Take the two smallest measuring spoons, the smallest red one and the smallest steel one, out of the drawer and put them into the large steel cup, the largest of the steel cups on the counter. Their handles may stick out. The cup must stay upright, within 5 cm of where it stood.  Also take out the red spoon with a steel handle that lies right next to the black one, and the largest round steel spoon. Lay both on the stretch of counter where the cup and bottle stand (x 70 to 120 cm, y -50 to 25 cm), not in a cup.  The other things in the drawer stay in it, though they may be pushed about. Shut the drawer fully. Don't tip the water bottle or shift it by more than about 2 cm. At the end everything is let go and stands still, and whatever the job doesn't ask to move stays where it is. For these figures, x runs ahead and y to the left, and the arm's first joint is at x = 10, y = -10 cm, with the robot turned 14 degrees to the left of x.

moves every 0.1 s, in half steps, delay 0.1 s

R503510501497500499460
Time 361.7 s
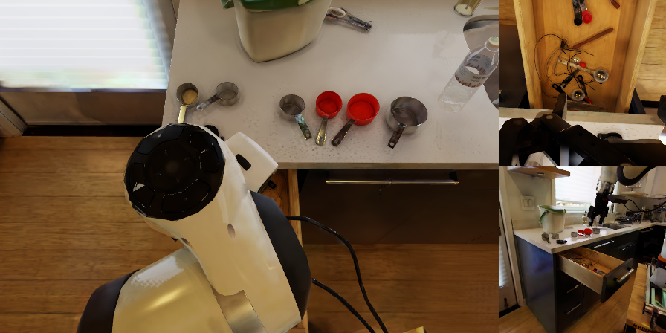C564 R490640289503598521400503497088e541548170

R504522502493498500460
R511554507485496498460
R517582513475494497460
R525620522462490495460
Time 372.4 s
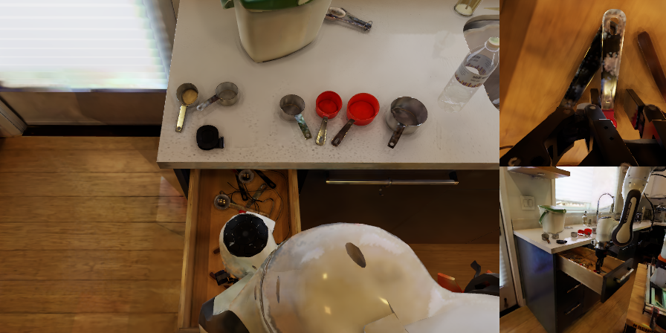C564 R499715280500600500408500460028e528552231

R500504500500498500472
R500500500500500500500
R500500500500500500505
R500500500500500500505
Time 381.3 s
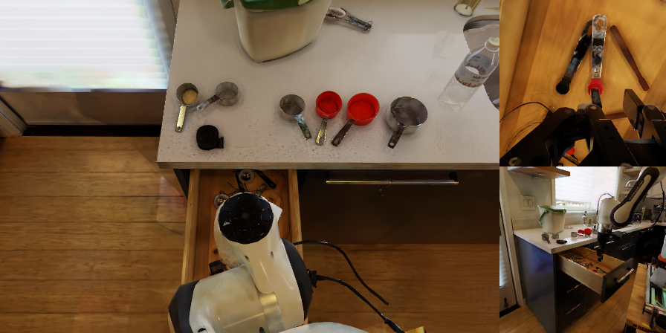C564 R499695279500600501405500468029e532545206

R505596497
R503570501
R500548504
R500526507
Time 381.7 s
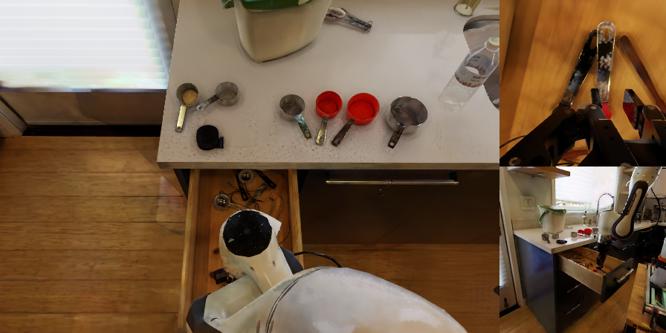C564 R499707277500600499405499469029e530548220

R504512510
R505506508
R510502508
R509502506
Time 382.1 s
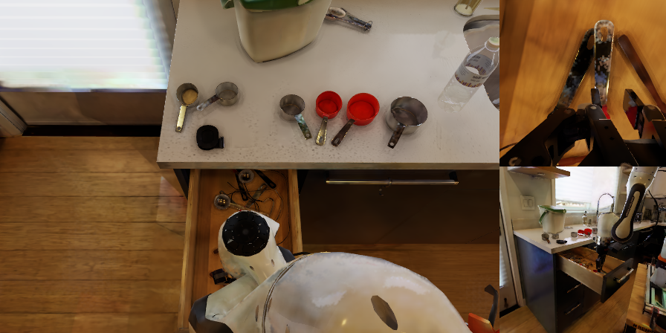C564 R498709277499600499405499470029e530549224

R510502505
R508502505
R505502504
hold
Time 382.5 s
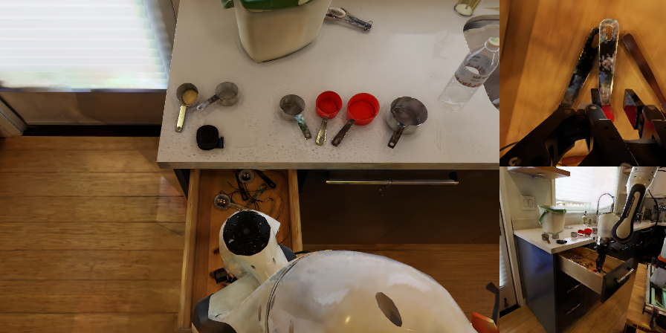C564 R499709278500600499405500469029e530549224

hold
hold
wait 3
R500506500
R500512500
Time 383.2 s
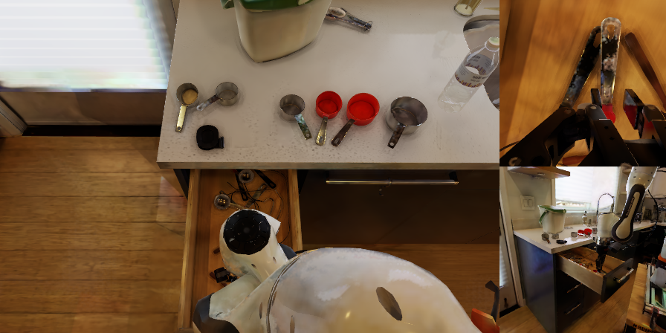C564 R499709278500600499405500469029e530549225

R498516501
R498518501
R496518500
R496516500
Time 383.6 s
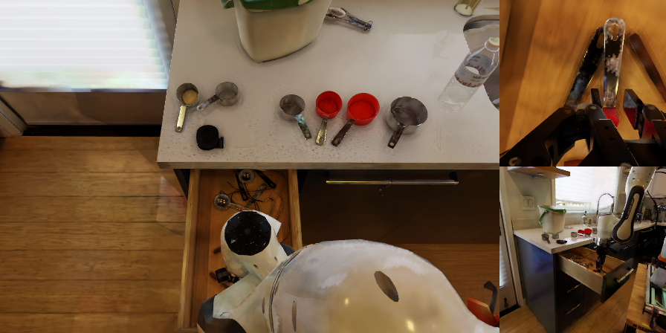C564 R500711279500600499405500469029e530550227

R493514500
R493514500
R493512500
R494512499
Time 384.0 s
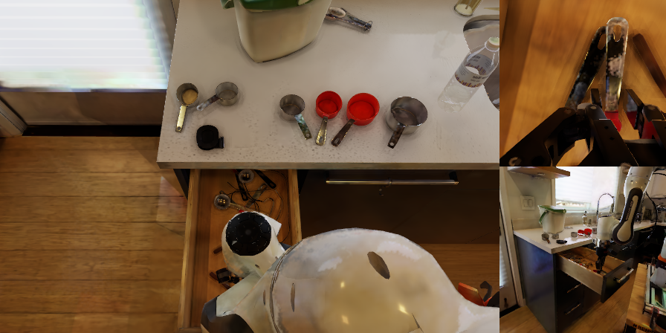C564 R500713279500600499405500469029e530551230

R494508499
R494504499
R494502499
R496500500
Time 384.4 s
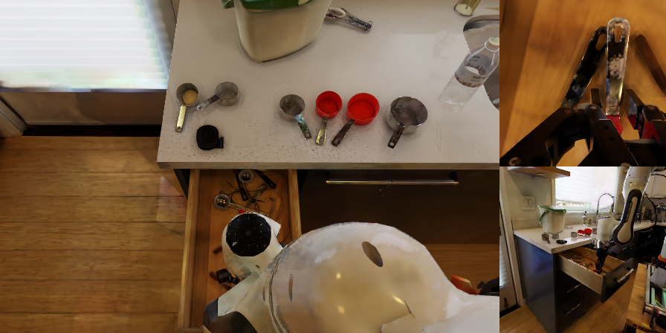C564 R500714279500600499405500469029e529552231

R496500500
hold
R497500499502502499471
R500500500502502499471
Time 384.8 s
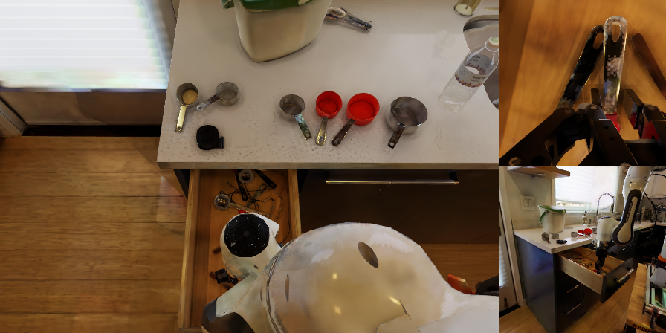C564 R499714279500600499405500469027e529552231

R500500500500500500473
R502500499500500500483
R502500499500500500486
R502500499500500500486
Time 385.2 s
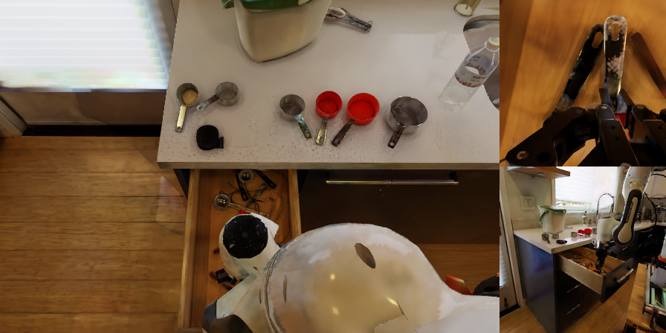C564 R499714279501600500405500470014e529552230

R502500499500500500486
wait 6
R502492499
R502484499
R502462499
R501442497
R502428496
R505422492
R509432488
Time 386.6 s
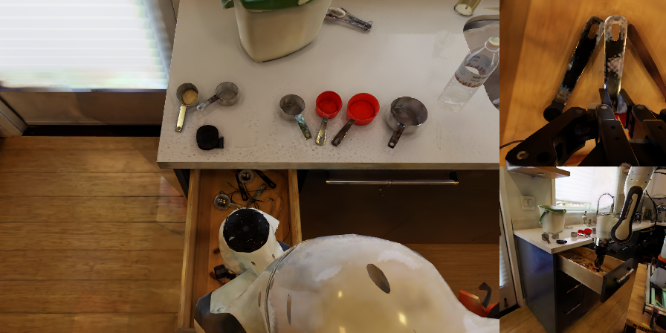C564 R498708281499600500404499471014e530550225

R509446485
R510462482
R510476482
R508484483
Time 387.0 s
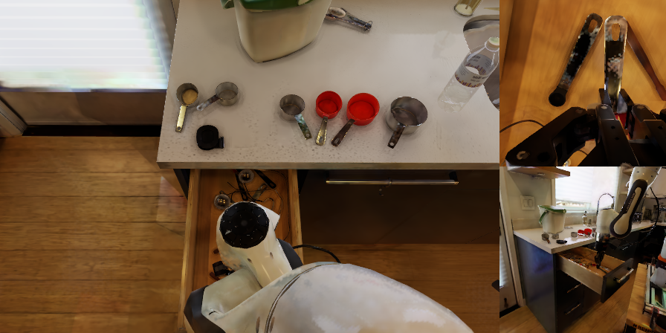C564 R498703281500600501405500470014e530547219

R507486484
R505486485
R505486485
R504488488
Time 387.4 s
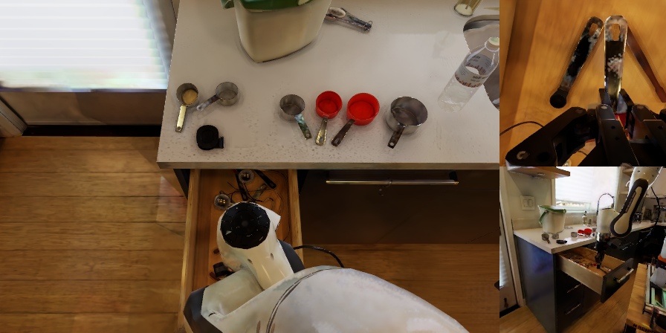C564 R498703280500600500405500470014e530547217

R505490492
R504494495
hold
hold
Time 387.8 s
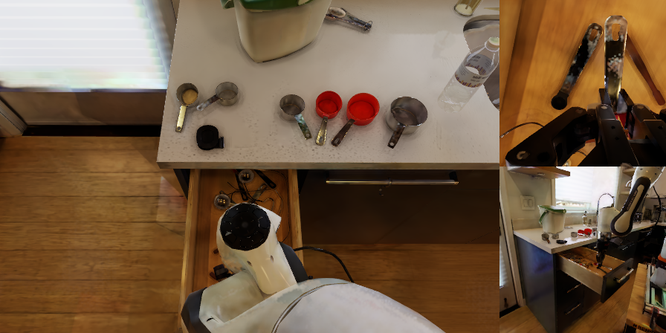C564 R499701278501600500405501469014e530546214

hold
R498504501
R497502502
R497502502
R497502502
R497502502
R497502502
R497502502
R497502502
R497502502
R497502502
R497502502
R497502502
R497502502
R497492502
R498480501
R498450501500496500490
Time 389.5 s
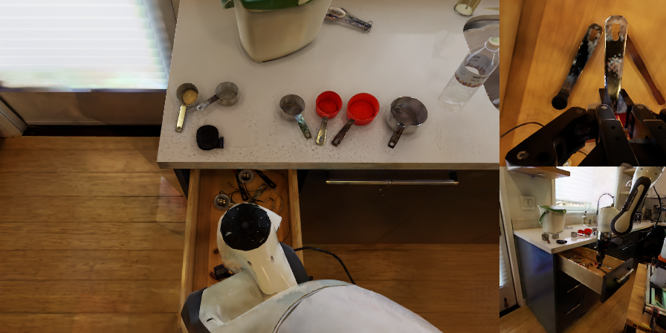C564 R499701279500600500405500470014e530546213

R500418500
R502376499502492499490
R503342498504490500490
R508322505506488499490
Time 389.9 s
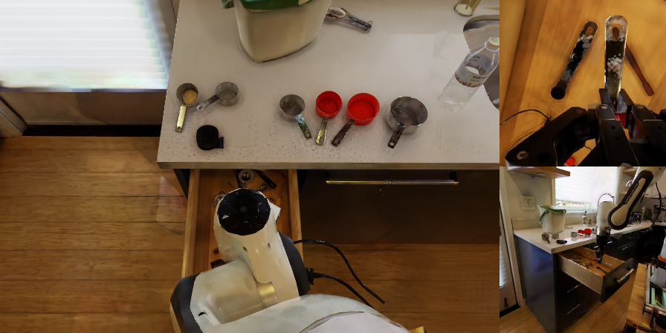C564 R498690280500600497406499467014e532545202

R511314510507486500490
R513326539506480501490
R513342567504474502490
R516380610503466501490
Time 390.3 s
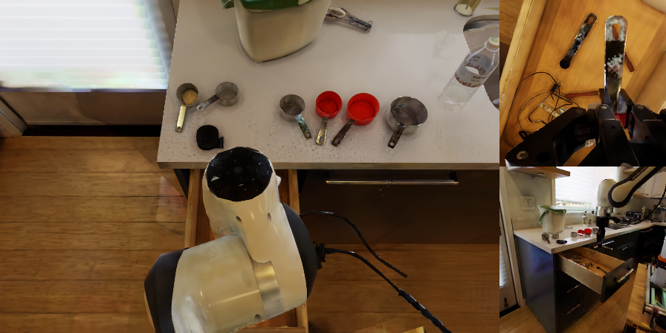C564 R497663284500600500409500458014e535545187

R520416646499460498490
R525456673498456497490
R525486692496456493490
R525504703494454494490
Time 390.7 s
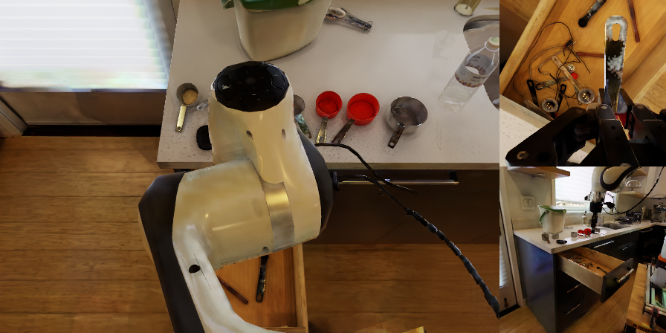C564 R499651305498600502420500440014e536545197

R521510708494454494490
R520506711496454493490
R520502711497454492490
R520508704497454492490
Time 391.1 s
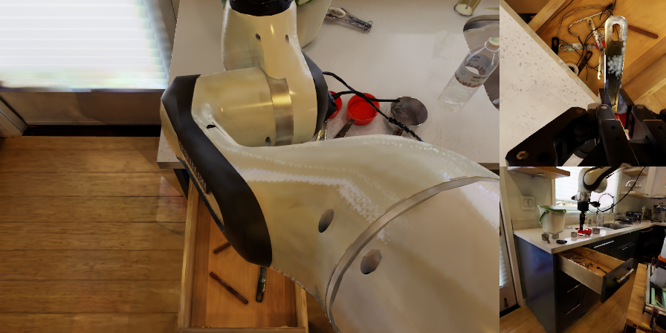C564 R500651333497600500437499423014e533549222

R520516699499456494490
R520548664500466493490
R520578631500474493490
R517596584499484491490
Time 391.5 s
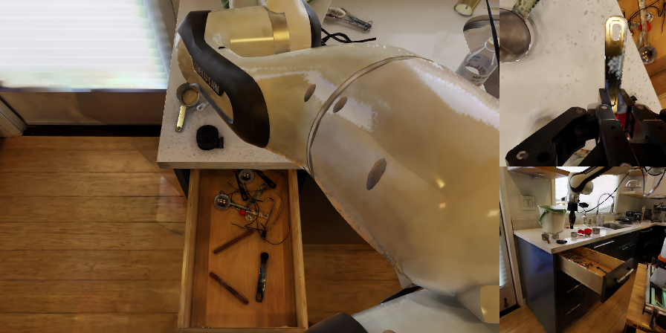C564 R501657356497600499452498412014e532558243

R516598552502492492490
R513580537505496492490
R514560527507496493490
R514538522507498493490
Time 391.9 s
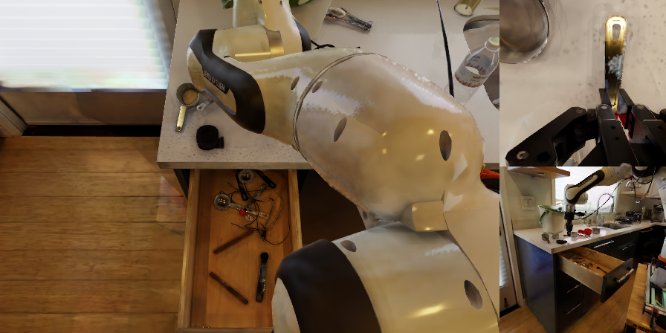C564 R501673359497600496455495411014e532566252

R514524519507498493490
R516510518509498492490
R516502518509498492490
R515498517509498492490
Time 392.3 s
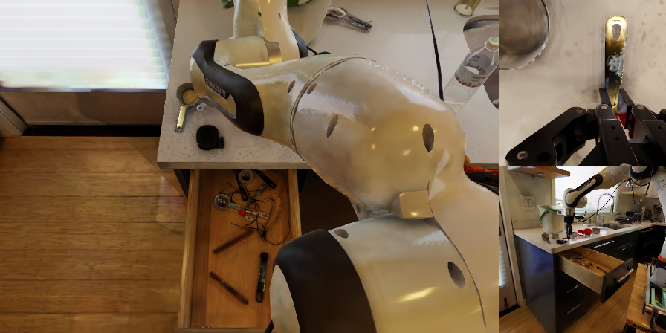C564 R501676360497600496455495411014e532567254

R516498514506498491490
R516498514506498491518
R516498514506498491518
R512498511506500494518
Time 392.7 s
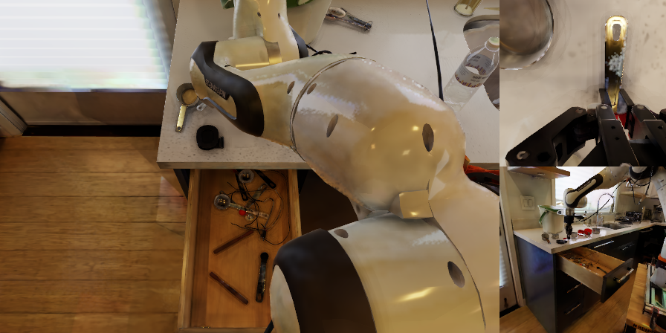C564 R502676361498600498456497410021e531567254

R507498507504500495510
R505500504
R501500502
hold
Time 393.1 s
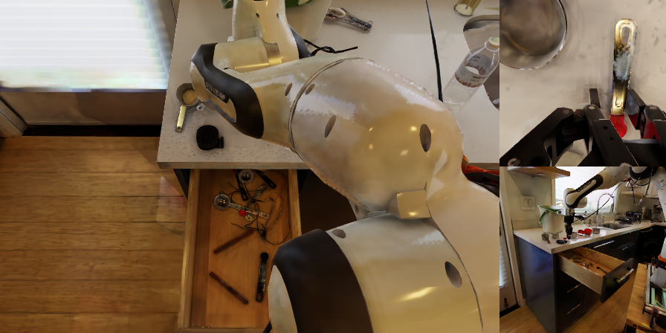C564 R503676362500600499457500410032e531567254

hold
hold
hold
hold
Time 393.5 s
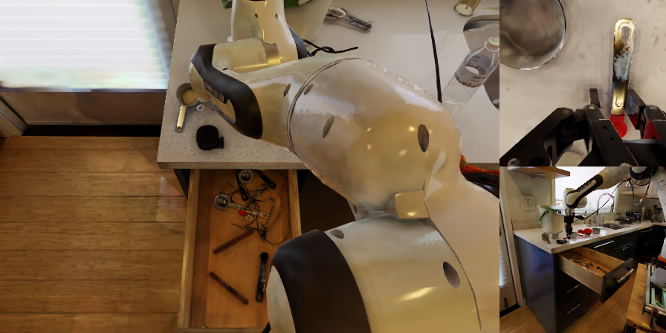C564 R503676362501600499456500410032e531567254

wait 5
R499488498
R499476498
R499440498
R501406497
R512378469498514501506
R524362443498528501506
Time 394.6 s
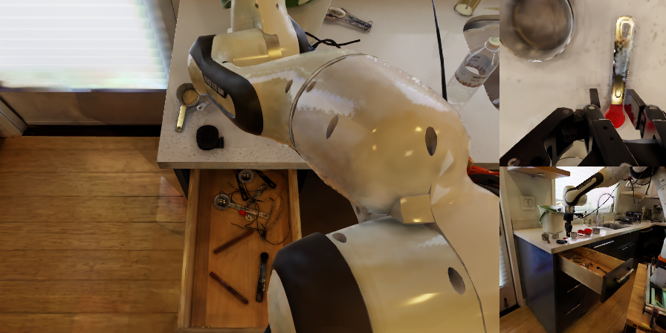C564 R503667364501600501455502411032e531565251

R545418394497554502505
R565480354495576503500
R579538319493590504500
R583570307496596505500
